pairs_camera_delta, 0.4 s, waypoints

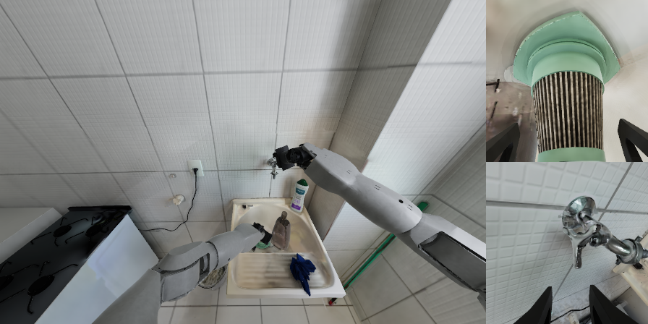R 171 -12 700, -23 9 97, 35 94 0, 30. L 129 486 909, 26 53 80, -78 -37 50, 84. Base. Camera 799, -2 -85 -53

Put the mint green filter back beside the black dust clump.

R: position x=+0 y=+0 z=+0 grip=+1 | L: position x=+1 y=+3 z=+3 rotation rx=-0.3 ry=-0.2 rz=+0.1 grip=+1 | base forward=+0 left=+0 turn_left=+0.0
